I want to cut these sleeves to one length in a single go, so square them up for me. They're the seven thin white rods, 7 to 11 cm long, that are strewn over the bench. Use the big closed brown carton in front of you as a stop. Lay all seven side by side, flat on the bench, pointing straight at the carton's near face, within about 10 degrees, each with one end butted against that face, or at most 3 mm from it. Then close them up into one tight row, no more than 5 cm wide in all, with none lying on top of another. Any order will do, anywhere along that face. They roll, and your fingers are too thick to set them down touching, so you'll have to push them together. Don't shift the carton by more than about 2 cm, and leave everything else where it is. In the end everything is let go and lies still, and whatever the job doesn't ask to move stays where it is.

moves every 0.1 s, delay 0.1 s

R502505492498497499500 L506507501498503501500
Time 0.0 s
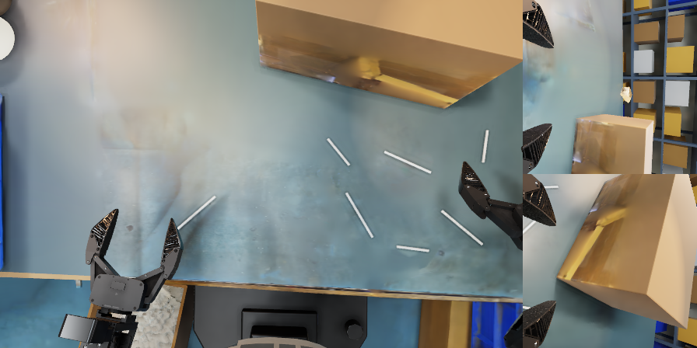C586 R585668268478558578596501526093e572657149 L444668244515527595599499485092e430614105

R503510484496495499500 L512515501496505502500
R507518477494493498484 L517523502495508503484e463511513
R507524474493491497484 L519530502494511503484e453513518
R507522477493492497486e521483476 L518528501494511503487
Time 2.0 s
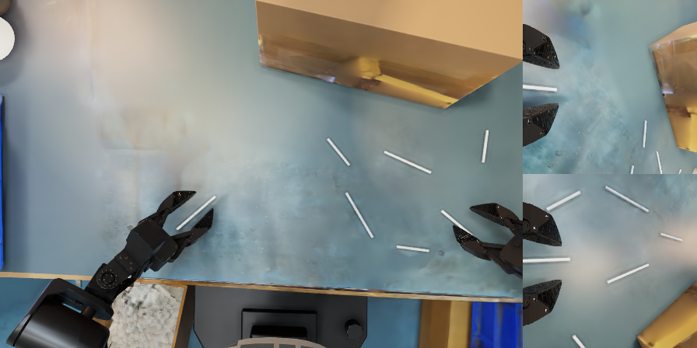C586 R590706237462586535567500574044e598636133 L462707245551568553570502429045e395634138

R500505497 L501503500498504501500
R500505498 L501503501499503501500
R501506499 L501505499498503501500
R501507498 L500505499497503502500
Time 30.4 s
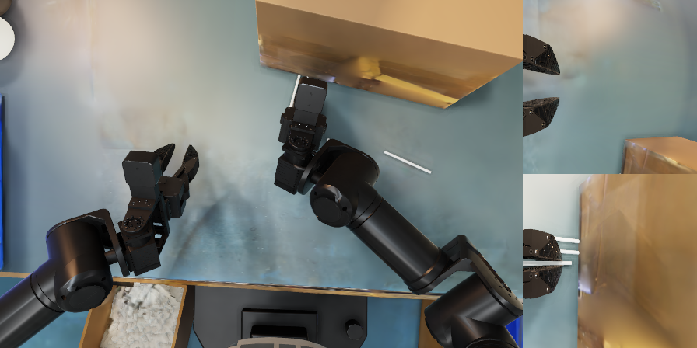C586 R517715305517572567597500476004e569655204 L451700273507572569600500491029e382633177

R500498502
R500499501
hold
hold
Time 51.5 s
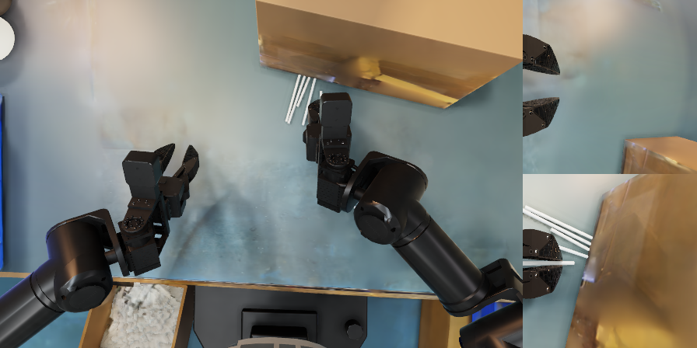C586 R521712299501572569600500498004e579655195 L451700273507572569600500491029e382633177

R499503507500511500496
R497503506500510501496
R499503505500508500496
R500503504500507500496
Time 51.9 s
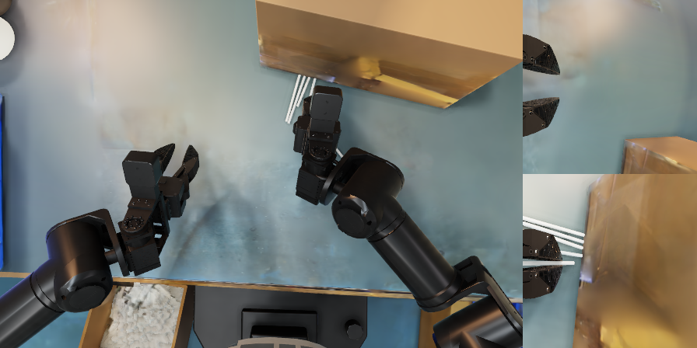C586 R520713302511572569599500484004e571657196 L451700273507572569600500491029e382633177

R501503504500506500496
R501504504500506499496e495498509
R501503504500505499496e499497510
R499502502
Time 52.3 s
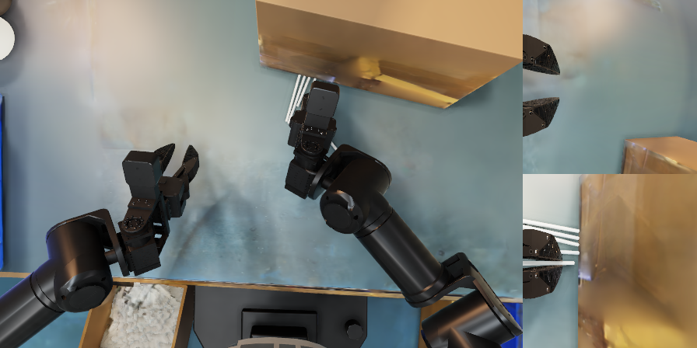C586 R521714303517572567597500476004e568657197 L451700273507572569600500491029e382633177

R500501500
hold
hold
R500504502
R501508505
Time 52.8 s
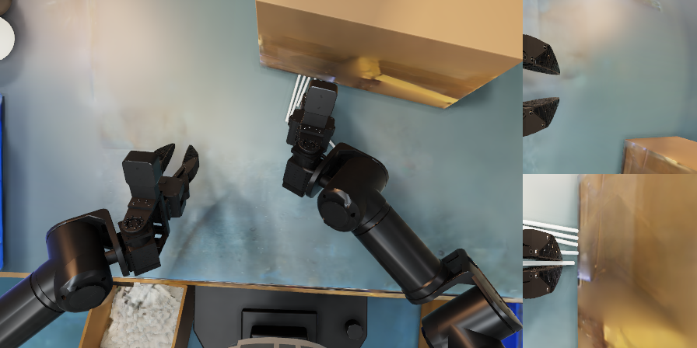C586 R521715304517572567597500475004e568657198 L451700273507572569600500491029e382633177

R501507505
R500504503
R497502502e504496507
R496501500e504496508
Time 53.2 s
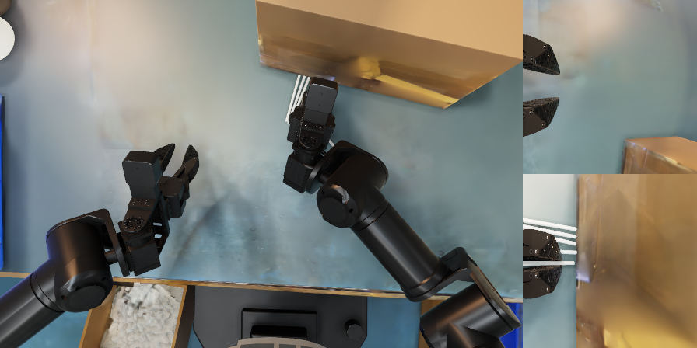C586 R520717305517572567597501475004e568656200 L451700273507572569600500491029e382633177

R496501499
R495501499
R496501499500500500508
R497501499
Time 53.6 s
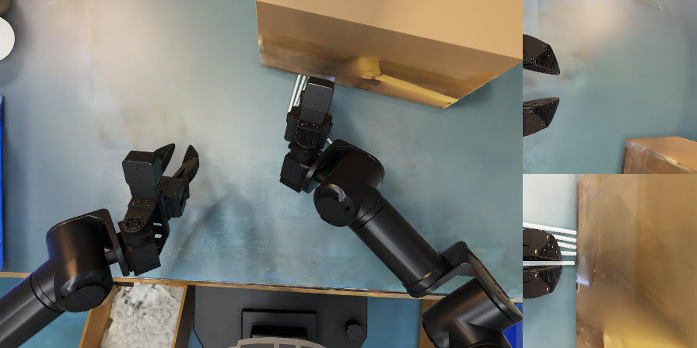C586 R519717306517572568597500475004e568655202 L451700273507572569600500491029e382633177

R499501501e505496508
R500501504e506494510
R501501504
R501501503
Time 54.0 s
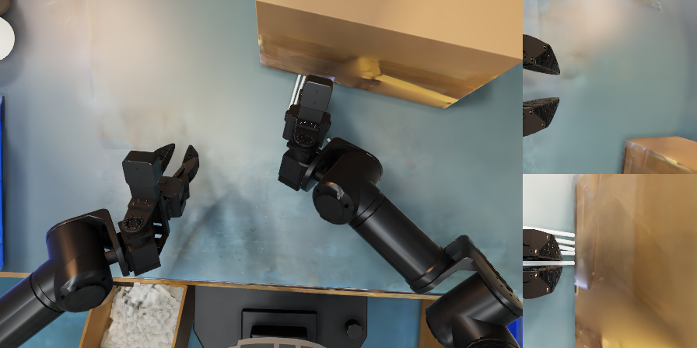C586 R519717307517572568597500475004e569654204 L451700273507572569600500491029e382633177

R500501502500500500514
R501500501500500500506
R500497500
R499493500e507496506
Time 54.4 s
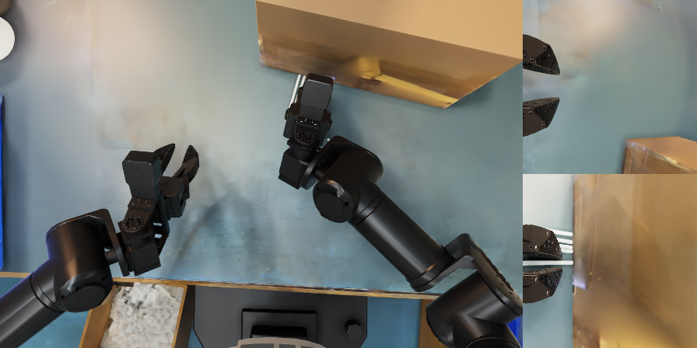C586 R519717307517572567597500475011e570654204 L451700273507572569600500491029e382633177

R501488493500497500500e516496502
R502484487500493500500
R505486475500490500507
R508488468500489500507
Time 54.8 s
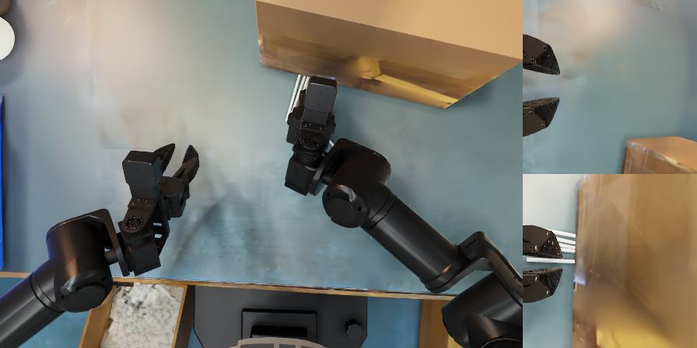C586 R520711302512572569598500482012e578652203 L451700273507572569600500491029e382633177

R508492469500490500505
R507494469500490500509
R509496466500490500508
R510497465500490500506e530493474
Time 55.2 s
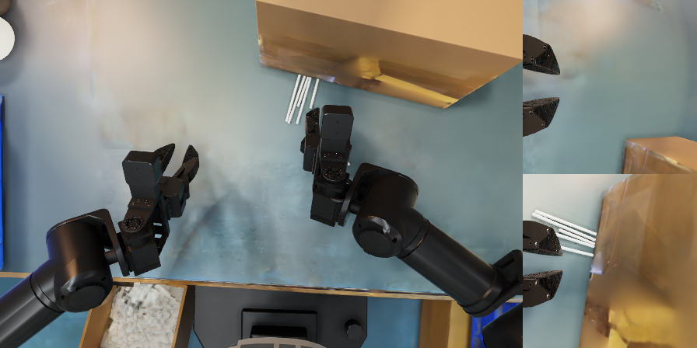C586 R524708290502572570600500496022e591650195 L451700273507572569600500491029e382633177

R510498464500489500510e529491473
R512498465500490500508
R514499466500490499506
R512499466500490499500
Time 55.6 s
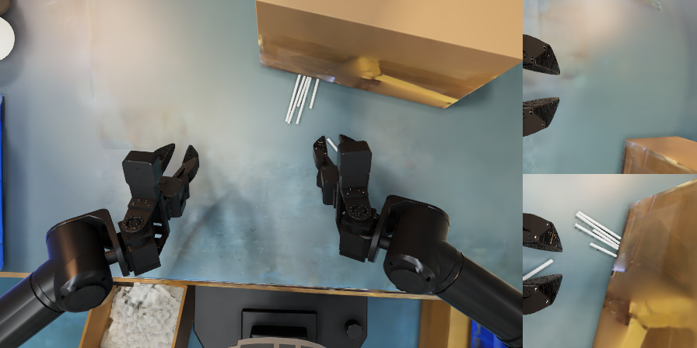C586 R528708276492572569599500511030e604644185 L451700273507572569600500491029e382633177

R512500464500490500500
R512502464499490500500
R512504463499489499500
R511504465500488500500e524472481
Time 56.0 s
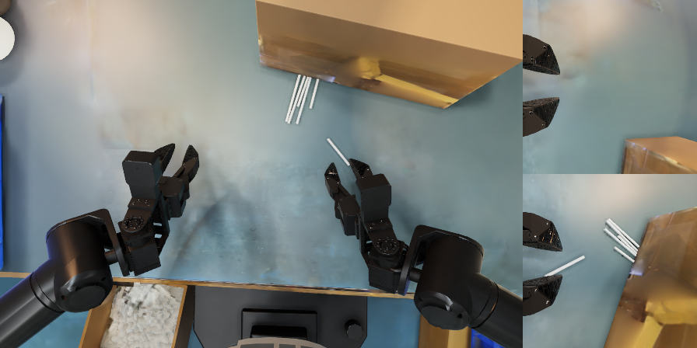C586 R532708262482572568597500525031e615634179 L451700273507572569600500491029e382633177

R509504471500490500500
R509504477500491499500
R507503481500490500500
R507505482499490499500
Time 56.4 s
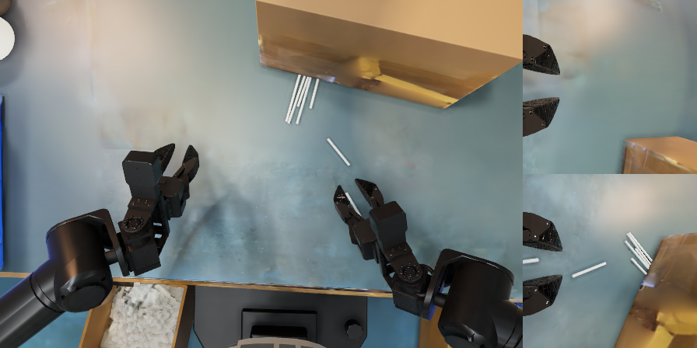C586 R535709252472571564592500540031e622625174 L451700273507572569600500491029e382633177

R506505485499493499500
R503504489500495500500
R502505490500496500500
R503505491500497500500
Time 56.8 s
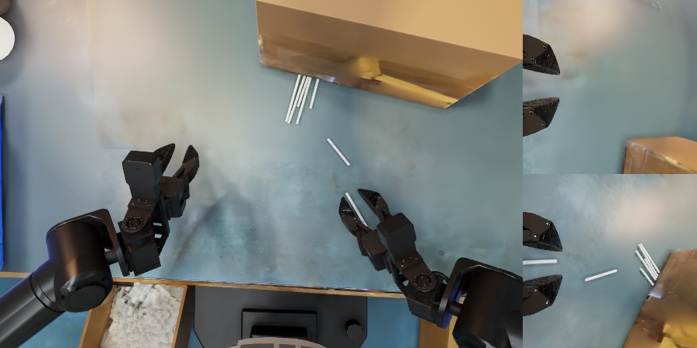C586 R537711248467572562588500547031e624620173 L451700273507572569600500491029e382633177

R503504494
R502504496
R501504497
R501505496
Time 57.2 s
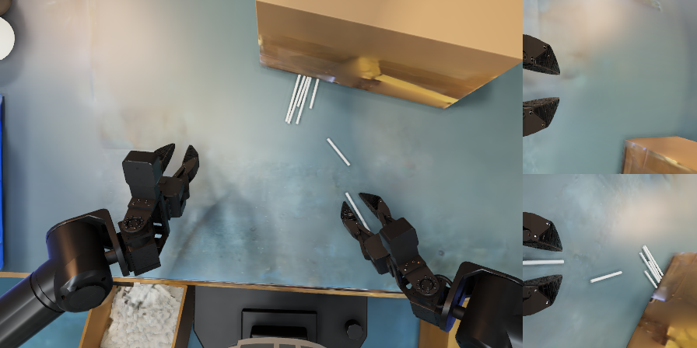C586 R538712247466572561588500548031e625619173 L451700273507572569600500491029e382633177

R501506496
R500505496
R500503498
hold
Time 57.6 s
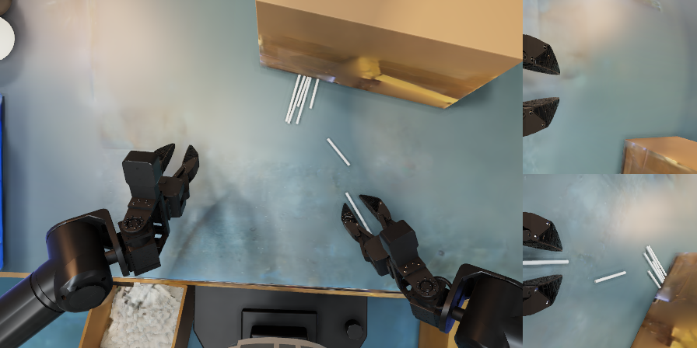C586 R538714246466572561588500548031e625620172 L451700273507572569600500491029e382633177

hold
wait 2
R499505499500498500491
R499509499500497500491
R501510499500498499486
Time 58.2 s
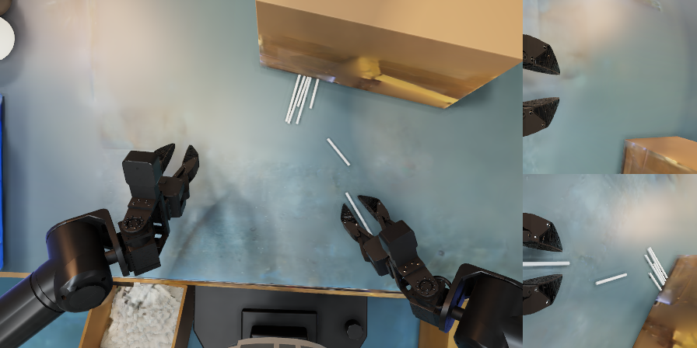C586 R538716245465572560587500550025e624620172 L451700273507572569600500491029e382633177

R501508500500499499490
R500504500500500500478
R500502500500500500482
R500502499499500500490
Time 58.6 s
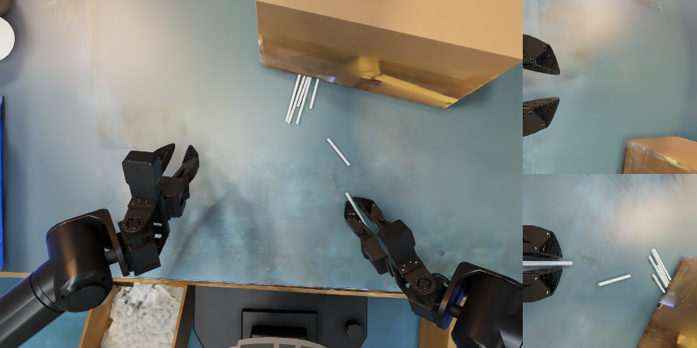C586 R538717246465571561586500550004e624621172 L451700273507572569600500491029e382633177

R500502499
R499494502499503500500
R499485506500506500500
R493481519500509500496
